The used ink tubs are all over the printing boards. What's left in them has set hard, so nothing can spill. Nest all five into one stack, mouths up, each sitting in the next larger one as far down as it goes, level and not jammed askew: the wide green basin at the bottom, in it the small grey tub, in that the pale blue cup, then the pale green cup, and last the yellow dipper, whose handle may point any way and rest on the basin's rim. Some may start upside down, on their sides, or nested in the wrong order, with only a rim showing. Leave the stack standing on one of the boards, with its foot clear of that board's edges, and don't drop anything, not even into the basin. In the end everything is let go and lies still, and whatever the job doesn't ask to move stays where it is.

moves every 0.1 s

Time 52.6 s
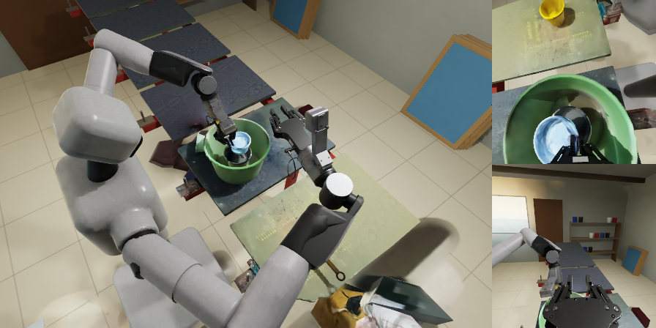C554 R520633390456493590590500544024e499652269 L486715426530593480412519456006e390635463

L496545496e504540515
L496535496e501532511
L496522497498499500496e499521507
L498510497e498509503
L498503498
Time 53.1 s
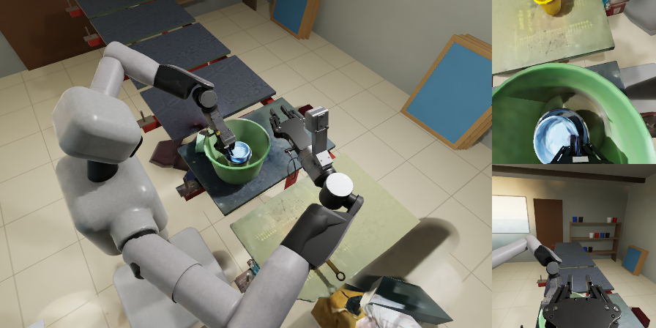C554 R520633390456493590590500544024e499652269 L485728425530593478413517454006e391647467

hold
hold
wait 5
L500500500500501500514
L500500500500501500513
L500500500500500500509
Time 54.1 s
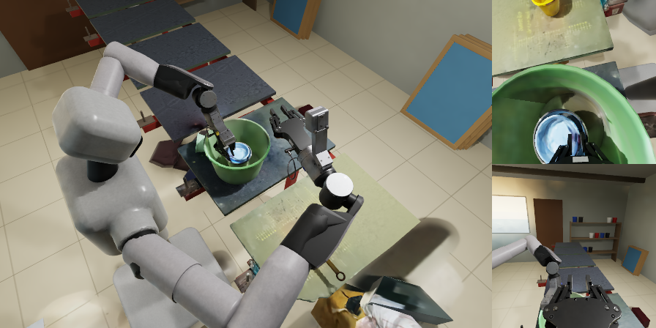C554 R520633390456493590590500544024e499652269 L485728424530593478412518455016e390647467

hold
hold
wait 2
L497493502
L494485504
L490474508502503493500
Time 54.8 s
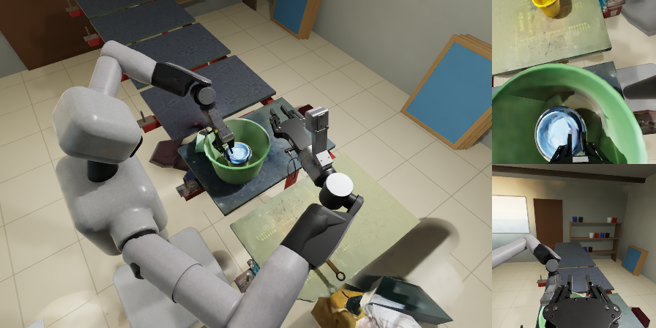C554 R520633390456493590590500544024e499652269 L483723426531592478412519456017e386646467

L487467511503507485500
L482464513503508483506
L479465515503507483506
L477466516503507483500
L476467517502507483500
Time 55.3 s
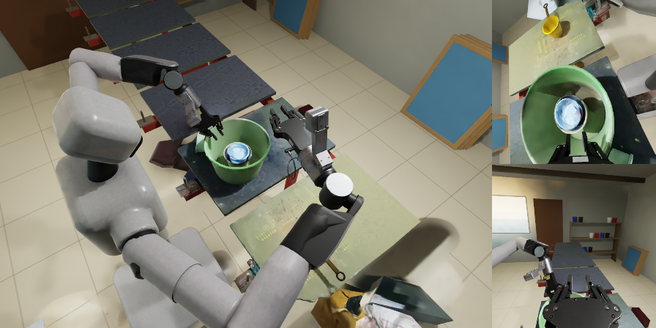C554 R520633390456493590590500544024e499652269 L473706434555581477417548471022e358653465

L475468518502507483500
L474470519503507483500
L474470520503507482500
L474471521502507482500
L475474521502507483500
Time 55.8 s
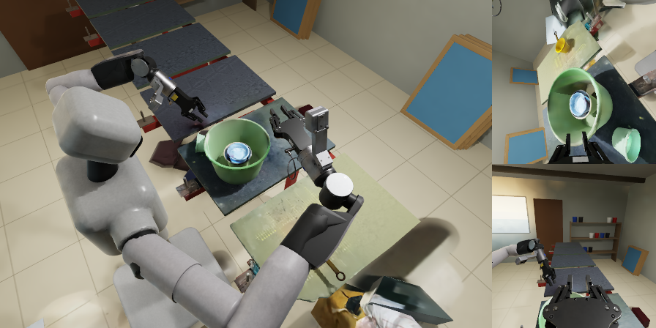C554 R520633390456493590590500544024e499652269 L460691443573562471433573486022e334672454

L477476522503506483500
L479479520503506483500
L480482519503506483500
L483485517503506482500
L485488515502506483500
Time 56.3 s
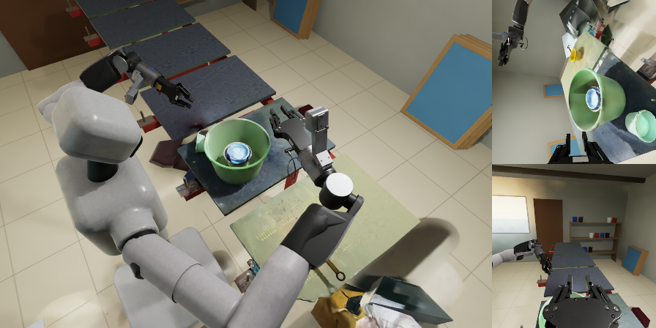C554 R520633390456493590590500544024e499652269 L449681451584539463458591500022e326683444

L491494509500503491500
L498499505e497497498
Le498495500
hold
hold
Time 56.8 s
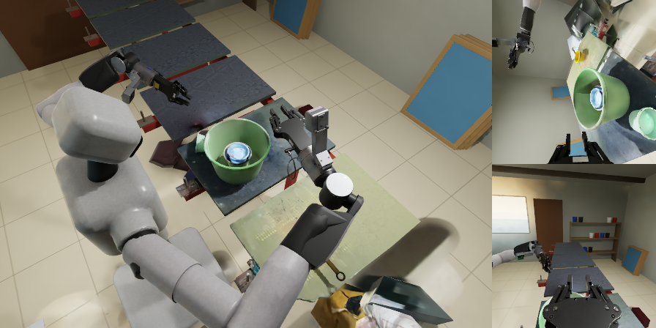C554 R520633390456493590590500544024e499652269 L448680452586534462463593500022e325684442

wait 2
L501502501e500499500
L503507505500498500500e499498500
L506514509500497499500e498496499
L507522512500496499500e498495499
L506530513499496500500e497493499
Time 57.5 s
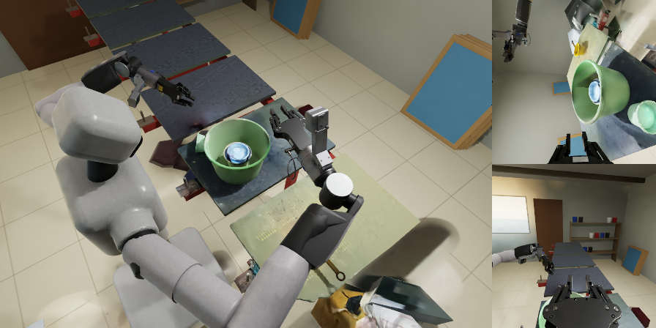C554 R520633390456493590590500544024e499652269 L451686457588533467465594500022e324682442

L505536512499496501500e497492500
L502541510500497501500e497491500
L498544505e497490500
L494546501e498490500
L491546496499501501500e498491500
